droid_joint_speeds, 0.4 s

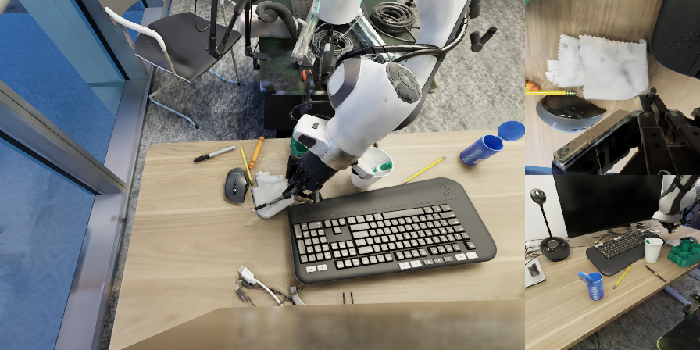R joints 17 59 -34 -88 8 152 62, 732 -197 89, 16 -40 -90, 93 36 0, 7. Camera 958 -261 651, -44 0 -90, -2 100 1

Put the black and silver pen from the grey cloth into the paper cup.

[-0.41, -0.36, 0.42, 0.29, 0.41, -1.04, -0.29, 1.00]
